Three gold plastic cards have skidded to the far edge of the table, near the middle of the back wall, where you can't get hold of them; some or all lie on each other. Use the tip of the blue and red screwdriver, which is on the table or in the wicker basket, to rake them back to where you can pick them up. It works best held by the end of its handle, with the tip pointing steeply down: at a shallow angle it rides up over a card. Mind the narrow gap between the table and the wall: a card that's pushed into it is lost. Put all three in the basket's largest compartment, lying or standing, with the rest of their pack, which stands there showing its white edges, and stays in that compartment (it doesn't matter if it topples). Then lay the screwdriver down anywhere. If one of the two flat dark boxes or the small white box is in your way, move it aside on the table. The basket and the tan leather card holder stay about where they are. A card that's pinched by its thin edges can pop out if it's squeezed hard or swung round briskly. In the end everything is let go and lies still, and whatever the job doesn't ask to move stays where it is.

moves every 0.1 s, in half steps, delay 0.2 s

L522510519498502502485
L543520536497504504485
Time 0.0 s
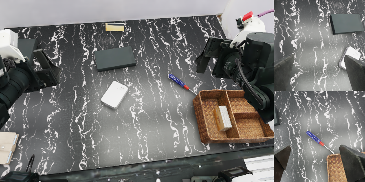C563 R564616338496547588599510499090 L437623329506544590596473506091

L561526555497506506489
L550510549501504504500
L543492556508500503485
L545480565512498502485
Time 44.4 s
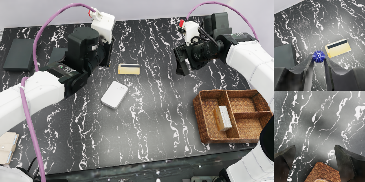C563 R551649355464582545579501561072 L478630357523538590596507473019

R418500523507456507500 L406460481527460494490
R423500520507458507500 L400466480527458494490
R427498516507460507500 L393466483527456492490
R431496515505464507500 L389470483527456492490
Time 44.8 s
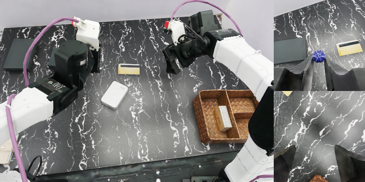C563 R541653359455581538566501575072 L467629352509528596599508489019

R421502515505458507500 L387472482527456494490
R409508514503452508500 L389476483529456494490
R420508507501456506500 L411476488525464493490
R425510502499458506500 L409482487523464495490
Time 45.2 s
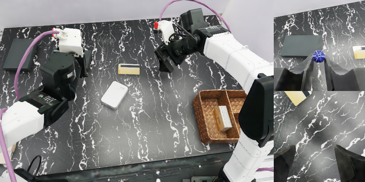C563 R532655364448579532552499585072 L453630348492520598600507507019

R430508498499458506500 L407484487525464495490
R425504502499458506500 L396492481525462495490
R438500495499466506500 L415488486521470497490
R437506491497464506500 L419490487523470497490
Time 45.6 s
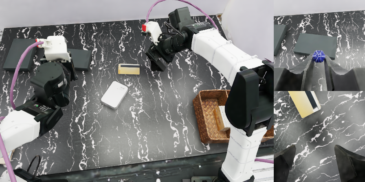C563 R523658367443578525537498593072 L441634346479514597598504521019

R437506487495464505500 L419492489525472497490
R430506498497460508500 L409508483522468499490
R439506491495466505500 L421508487516472500490
R440514484493466505500 L450498493512480502490
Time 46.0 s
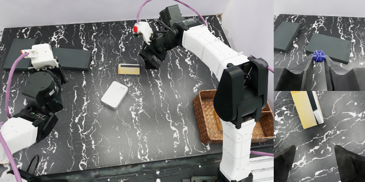C563 R516660370440578518524496597072 L430637344468507594595500532019

R442514480491466505500 L474484498510488501490
R439510486493468505500 L482484500508492503490
R448510481493472505500 L482492498503492505490
R457514474491478505500 L484498498501492504490
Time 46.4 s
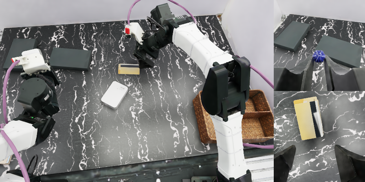C563 R510662372438578512513496599072 L428636344464503593593497536019

R465512473491482505500 L482500496499492506490
R467508479493486505500 L484502496497494504490
R466506481493488505500 L488502496497496504490
R466506481493488505500 L494502497
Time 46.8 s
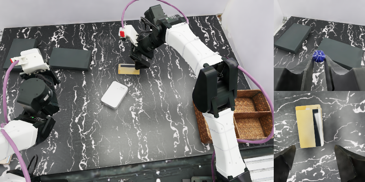C563 R507666372438578507507497600072 L426635344462502593592498538019

R466506481493488505500
R466508481493490505500
R471504478493490505500
R475500476493492507500
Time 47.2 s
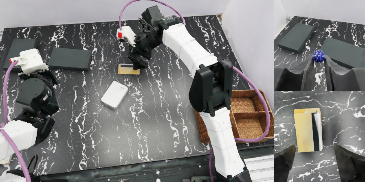C563 R505667372438578506505496600072 L426636344461502592592499539019

R477494479493492507500
R479492479493492507500
R478492481493492505500
R478494481493494505500
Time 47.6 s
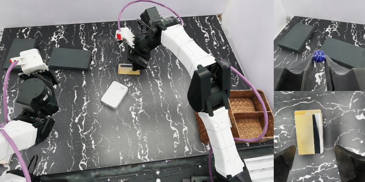C563 R505668372438578505504497600072 L426636344461502592592499539019

R480494481493494505500
R488498482494496503500
R495500489
hold
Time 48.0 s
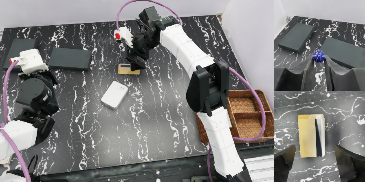C563 R502667370436577502501499600072 L426636344461502592592499539019

hold
R501500504
R501500504
R503500505
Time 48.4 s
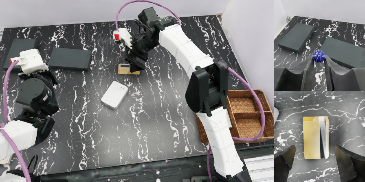C563 R502667369435576500501501600072 L425636344461502592592500539019

R503500505
R501500504
R501500504
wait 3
R500516502503500496500
R498530502503500494500
R498540502503500492500
R500544500501500490500
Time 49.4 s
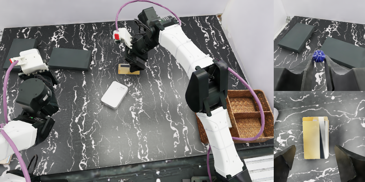C563 R501667370435576501501500600072 L425636344461502592592500539019

R499548496499500490500
R499546494499500492500
R499538494499500492500
R501536494499500494500
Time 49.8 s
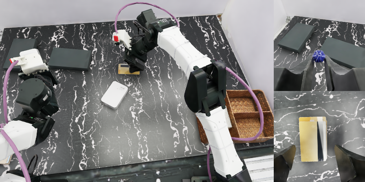C563 R501671370436577501501499600072 L425636344461502592592500539019

R501534496501500494500
R503536496
R503536494499500494500
R503526494
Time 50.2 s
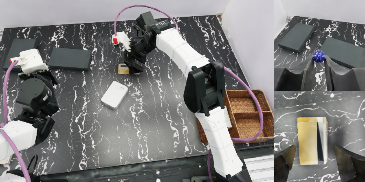C563 R501674370437578501501499600072 L425636344461502592592500539019

R501520494
R501518494
R501518494
R501518494
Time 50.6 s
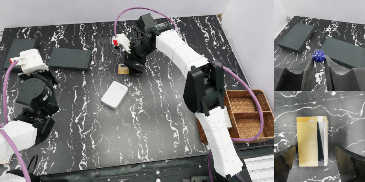C563 R501675370437578501501499600072 L425636344461502592592500539019

R501518492
R503514494
R503508496
hold
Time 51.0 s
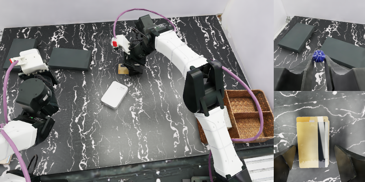C563 R501677370438579501501499600072 L425636344461502592592500539019

hold
hold
R502504500496500499500
hold
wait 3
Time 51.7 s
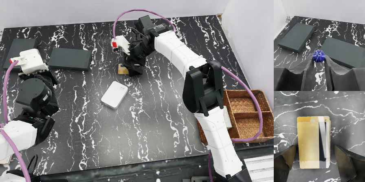C563 R501677370439579501501500600072 L425636344461502592592500539019

hold
R502502498498500500495
R502502498496500499495
hold
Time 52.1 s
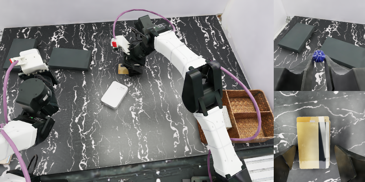C563 R501677370439579500501500600072 L425636344461502592592500539019

R503502496
R503502494
R503502494
R503502494
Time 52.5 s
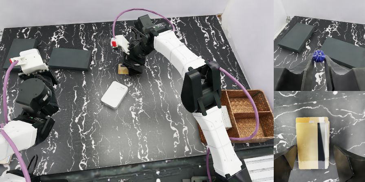C563 R501677370439579500500500600068 L425636344461502592592500539019

R501502494
R501502494
R501502496
hold
R501502496
R501502496
R501502496
R501502496
R501502496
R499502496
R501502496
hold
hold
R501502496
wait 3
R502504498
R502504498500502498489
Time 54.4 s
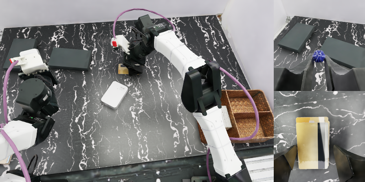C563 R501677370438579500500501600068 L425636344461502592592500539019

R502504498500502498489
R503504496500502498492
R503504496
R503504496
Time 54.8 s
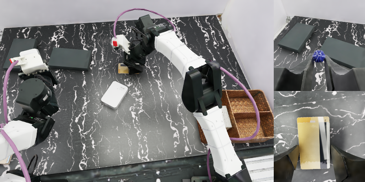C563 R501677370437578500500500600058 L425636344461502592592500539019

R502504498
R503504496499502496492
R503504496499502496492
R502504498499502496494
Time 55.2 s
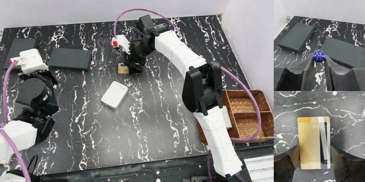C563 R501677370437578500500500600056 L425636344461502592592500539019

R502504498
R502504498
R502504498
R502504498499502496506
R502504498
R502504498
R502504498
R505488495
R507474493
R508460489
R510446487
R507446493
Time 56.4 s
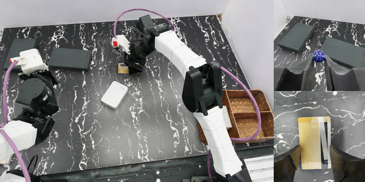C563 R501677369438578499500502600054 L425636344461502592592500539019

R502448498
R499448506508500501500
R496448512512500504500
R494448515514500504500
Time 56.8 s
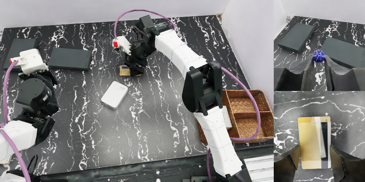C563 R503677366440580495501507600054 L425636344461502592592500539019

R491450519514500504500
R492450517514500504500
R491450519515500506500
R489458523515500508500
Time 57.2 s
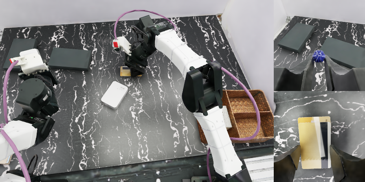C563 R504676365442581494501508600054 L425636344461502592592500539019

R489462523515500508500
R489470519513500508500
R492484515509500505500
R497498508
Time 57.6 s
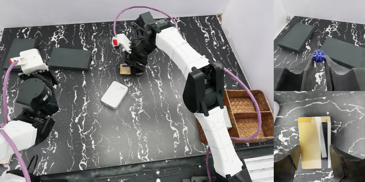C563 R502671367440580498501503600054 L425636344461502592592500539019

R500510500
R503518496
R503514494
R503512496
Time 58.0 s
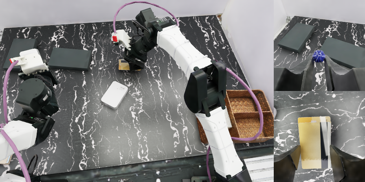C563 R502669369438579501501499600054 L425636344461502592592500539019

R503512496
R503512496
R503512496
R503512496
R503510496
R503510496
R503510496
R502508498
R500506498
R500506500
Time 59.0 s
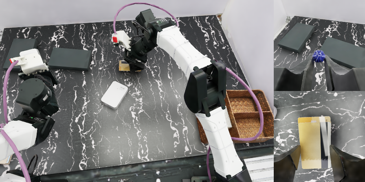C563 R502670368439579500501500600054 L425636344461502592592500539019

R500504500
R511490491498500498500
R522472485499500494500
R549454468500500488500
R571428453502498482500
R584408451507498481500
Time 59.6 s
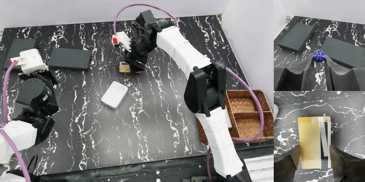C563 R503671366441580497501505600054 L425636344461502592592500539019

R586392462515496482500
R567408481518496488500
R570432475514496484500
R573450468511496481500
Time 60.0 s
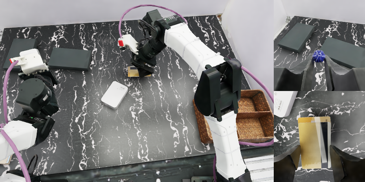C563 R514661358448585496502505600054 L425636344461502592592500539019

R582454459507496479500
R589444458509496477500
R590434460513494478500
R591434458513494478500
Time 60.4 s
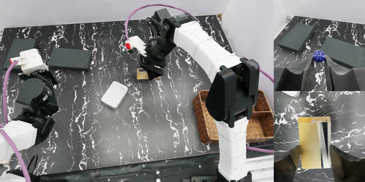C563 R523658351455589495501506600054 L425636344461502592592500539019

R591442454511494477500
R593448452509494477500
R593454452507494477500
R596458451508494475500
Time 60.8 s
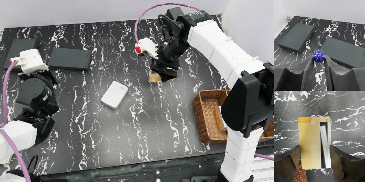C563 R536651344464593498501503600054 L425636344461502592592500539019

R596458449508494475500
R594460448506494475500
R594462448506494475500
R596466447506494473500
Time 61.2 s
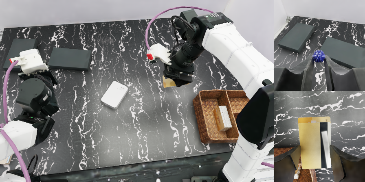C563 R547647338472596498501502600054 L425636344461502592592500539019

R597470445504494472500
R599472443504492472500
R597474445504492472500
R579480456503492476500
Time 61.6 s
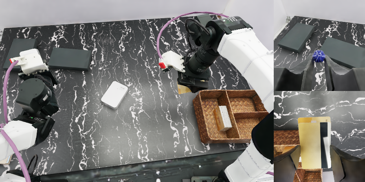C563 R558644330482598499501501600054 L425636344461502592592500539019

R570486459503492478500
R563492466503492480500
R564498464502494482500
R558494472504494482500
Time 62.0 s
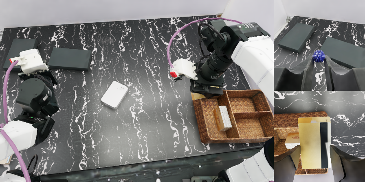C563 R568643324490599498499501600054 L425636344461502592592500539019

R545492482506494487500
R534496491506494489500
R527504496505494491500
R525508495505496491500
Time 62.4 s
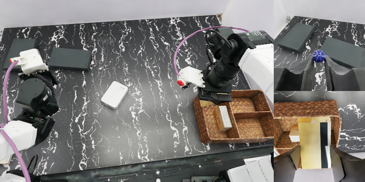C563 R574643320495600498499502600054 L425636344461502592592500539019

R523508497505496491500
R522504499507496491500
R522504501507496493500
R520500501507496493500
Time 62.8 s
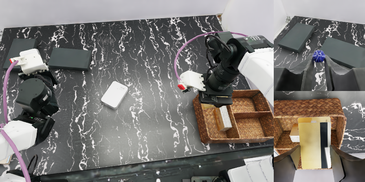C563 R575646319497600497499503600054 L425636344461502592592500539019

R518496500507496495500
R516492502507496495500
R516490502507496495500
R514490502505496495500
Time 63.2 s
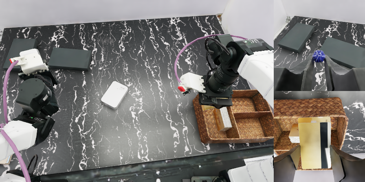C563 R576648319497600498499502600054 L425636344461502592592500539019

R514490500505496495500
R512490500503496494500
R508494499
R506498499
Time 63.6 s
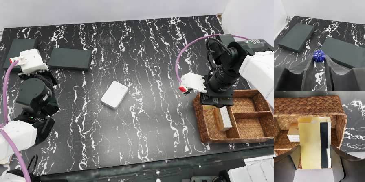C563 R577647319498600500498500600054 L425636344461502592592500539019

hold
hold
hold
hold
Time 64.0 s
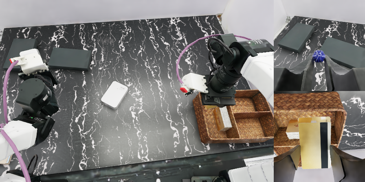C563 R578646319500600501497499600054 L425636344461502592592500539019

hold
R501522494
R501542492
R501560492
R499562504
R498560516510500503500
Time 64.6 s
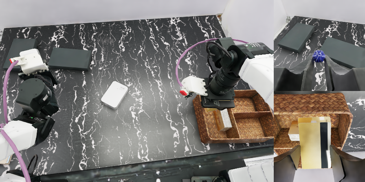C563 R578653316501600496497504600054 L425636344461502592592500539019

R497560522512500504500
R495558523510500501500
R495554523510500501500
R495538523508500501500
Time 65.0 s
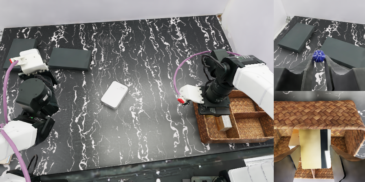C563 R579661315500600497497503600054 L425636344461502592592500539019

R493526519
R494516517504500501514 L500518500
R494512513502500500507 L500536500
R497512510500500500508 L500554500
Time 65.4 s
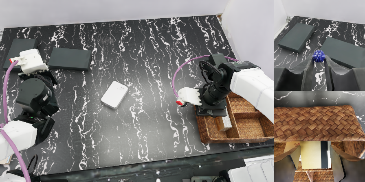C563 R579664317500600500497500600056 L425636344461502592592499539019

R497512506 L500570500
R497500506 L501562494498500498490
R497486504 L505550491499500496490
R498454502 L511538479493500491506
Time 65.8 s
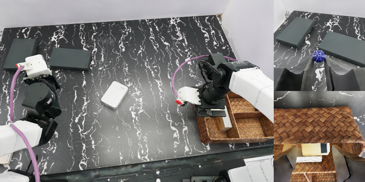C563 R579665318500600500497500600063 L425646343461505592592502539019

R500424502 L514542470484498488500
R499410504 L517548464475500488500
R499408508505510505500 L519566452463500487500
R497416504505518507500 L518586446455500488500
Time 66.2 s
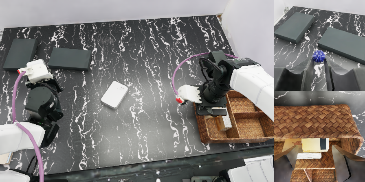C563 R578659319500600500497500600063 L427647341461507592592497539020

R497428510508530513500 L516606442447500489500
R494438517512542518500 L516624440441502490500
R491452523515550522506 L514634441437502491500
R486460528517554525506 L512634443434504493500
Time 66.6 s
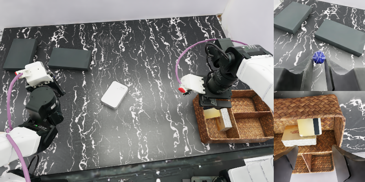C563 R579650322497600504508496600064 L430652336462521590591492540020

R483466534517556527506 L511616451443504492500
R482466544520556527500 L511594461453504491500
R481466552522556527500 L512574473463502491500
R480468556524558528500 L509566477467502493500
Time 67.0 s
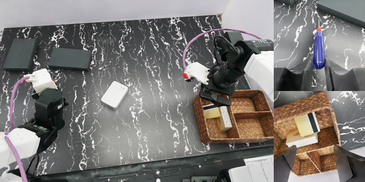C563 R578647325491599511533493594070 L431665330464541584591497541019

R480468558524558530505 L509556481473502494500
R482468560524558530505 L508546485477502495500
R481466562524558530506 L507534491482502496509
R481466564524558530500 L505526493484502498500
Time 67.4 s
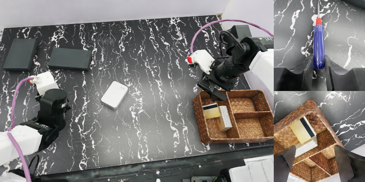C563 R577646329487597520554490584074 L432670328466549580592498540019

R481464566526558530505 L503520494488502498515
R483464566526558528500 L502514498490502499515
R484462569528558528500 L502510500494500499523
R484460569528558528500 L500510500494500499513
